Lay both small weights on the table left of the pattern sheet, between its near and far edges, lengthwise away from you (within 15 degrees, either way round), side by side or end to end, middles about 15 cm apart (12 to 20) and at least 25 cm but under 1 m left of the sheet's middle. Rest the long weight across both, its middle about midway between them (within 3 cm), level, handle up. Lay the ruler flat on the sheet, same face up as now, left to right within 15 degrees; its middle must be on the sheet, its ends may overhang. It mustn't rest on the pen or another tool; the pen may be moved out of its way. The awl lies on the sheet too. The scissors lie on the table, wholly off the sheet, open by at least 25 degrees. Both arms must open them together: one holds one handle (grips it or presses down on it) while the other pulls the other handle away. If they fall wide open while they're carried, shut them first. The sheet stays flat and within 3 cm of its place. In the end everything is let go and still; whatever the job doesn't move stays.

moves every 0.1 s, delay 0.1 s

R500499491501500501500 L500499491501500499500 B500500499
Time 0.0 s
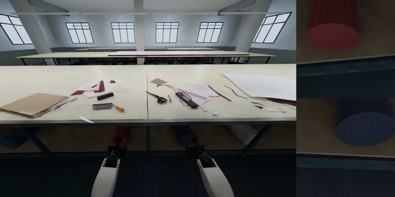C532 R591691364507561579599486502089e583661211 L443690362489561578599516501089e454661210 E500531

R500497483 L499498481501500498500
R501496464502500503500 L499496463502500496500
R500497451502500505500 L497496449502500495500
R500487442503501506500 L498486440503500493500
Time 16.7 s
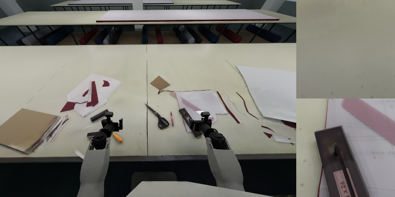C552 R582661329495555583600500505089e576647177 L437660330508554584600498492089e443646177 E500551

R459495493493480498493 L472504488493523503493e412473499
R457495492492478497493 L469504487492527504493e402464503
R453493493492477495492 L468503486492531505492e395454507
R456492494493477494500 L463504484491536505500e390444512
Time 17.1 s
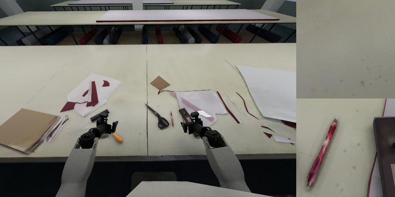C552 R563661325474565572594502533081e590645180 L431661327524559577596499471081e421640177 E500551

R453495494494477494494e572482544 L458504482490539507494e387435518
R453497494494478494500 L455503481490541507500e390430523
R469500496496485495500e595461563 L460502482491536507500e406437523
R470507494494482493500e586462568 L456503481491537508500e410436526
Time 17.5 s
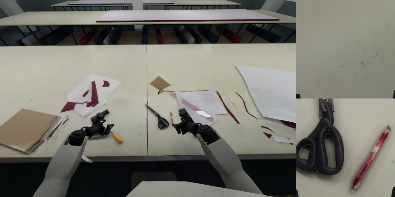C552 R547660323460570560584501554075e608642192 L425663324540564566586499448075e402631179 E500551

R480508494495486494500e570467557 L460502483492531507500e426445523
R479511494494484493500e559468560 L456502482492534508500e430443527
R485513497496488494500e541477547 L453503481493535509492e433441531
R493509501498493495500e528483534 L460502485494528508492e449452526
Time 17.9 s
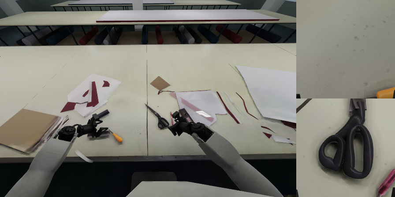C552 R537663320454574549575502567075e625635205 L417665319554569549568499426073e384619185 E500551

R498507504501498497500e514492519 L458504484494529509500e453453529
R503501506 L459506485495531510500e459456532
L461507487496531510500e466461534
Re510494509 L467504494498527509493e475470532
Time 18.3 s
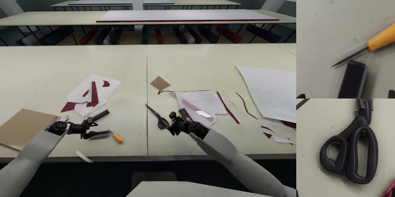C552 R535665321455576548572499569075e631631213 L406668312561576523537498407067e371605193 E500551

Re513492512 L473502499500521508493
R502499501 L481503502501511504500
R504496506 L487509498500503501500
Re509494510 L492508499
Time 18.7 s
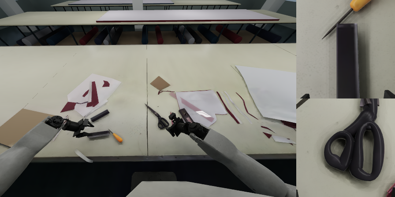C552 R535666320455576547572499570075e633629215 L396670311558581508514500401060e365598202 E500551

R498500497e509494509 L497505498
hold
R503497503
R499500500
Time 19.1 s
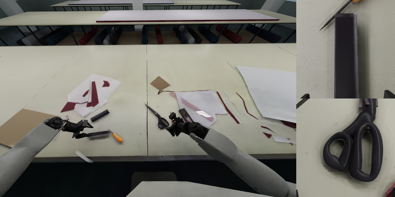C552 R535666320455576547572500570075e634628216 L395673310558581507514499401060e365598202 E500551

hold
hold
hold
hold
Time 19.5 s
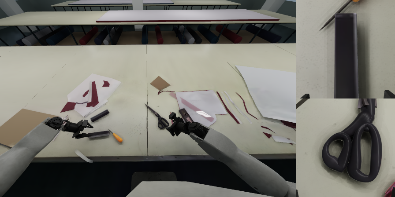C552 R535666321455576547572499569075e635627217 L395673310558581507514499401060e365598202 E500551

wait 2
Le493486503
Le486473508
L498497499e482464512
L494494503e482462514
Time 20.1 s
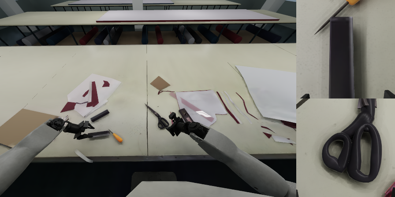C552 R535666321455576547572500569075e635627217 L396674309559581507514498401060e363594203 E500551

L498496502e483461516
Le484459517
L498498499e485457519
L496495502e487458520
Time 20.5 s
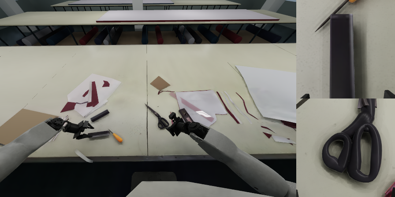C552 R535666321455576547572500569075e635627217 L396674309558581506513498401060e358583208 E500551

L495493504e490463518
L496494504e492470515
L497499498e494475512
L497501495e496479510
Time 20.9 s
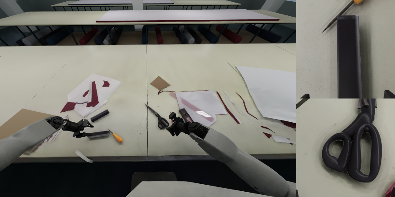C552 R535666321455576547572500569075e635627217 L395672311558581507513499401060e355574213 E500551

L497500497e496482509
L496498499e497484509
L496496502e498486508
L497497501e498489507
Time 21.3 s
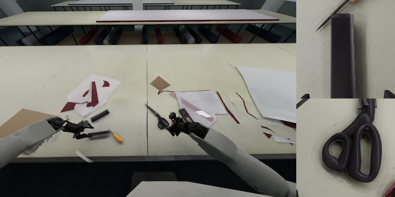C552 R535666321455576547572500569075e635627217 L395673310558581507513499401060e354570216 E500551

L498499500e499491507
L499501497e499492506
Le499493506
L499497501e499493506
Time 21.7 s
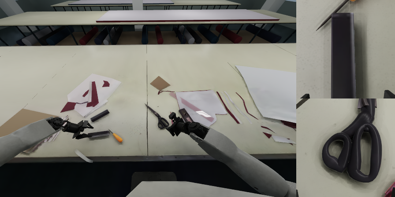C552 R535666321455576547572500569075e635627217 L395674309558581507513498401060e354567217 E500551

L498497502e499493506
L499498501e500494506
Le500495505
Le500495505
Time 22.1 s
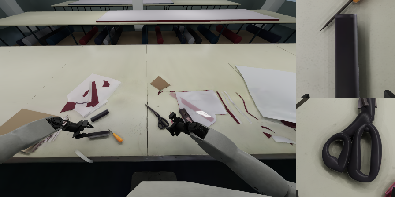C552 R535666321455576547572500569075e635627217 L395673310558581507514499401060e353565218 E500551

Le500494505
L499498501e500494504
Le500494504
Le500494503
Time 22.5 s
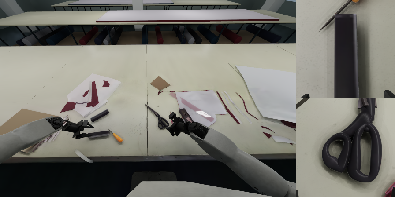C552 R535666321455576547572500569075e635627217 L395673310558581507514499401060e353564219 E500551

hold
hold
L499501497
L499505492
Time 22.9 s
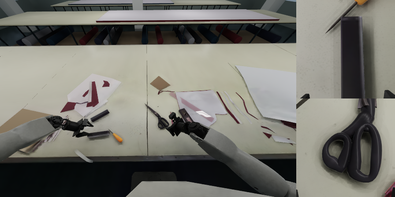C552 R535666321455576547572500569075e635627217 L395672312558581508514500401060e353563220 E500551

L500502495
hold
L500498501
hold
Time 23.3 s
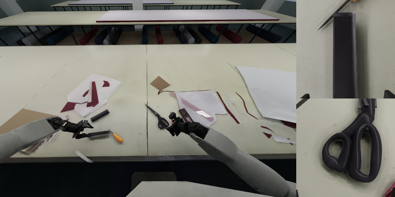C552 R535666321455576547572500569075e635627217 L395673310558581507514499401060e353563220 E500551

hold
hold
hold
hold
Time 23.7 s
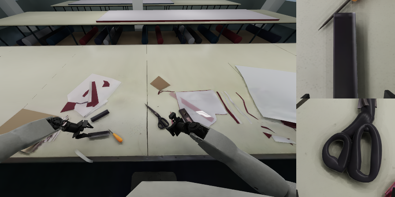C552 R535666321455576547572500569075e635627217 L395673310558581507514499401060e353563220 E500551

hold
L501506501
L502513501
L506525501
L512533502
L518536500
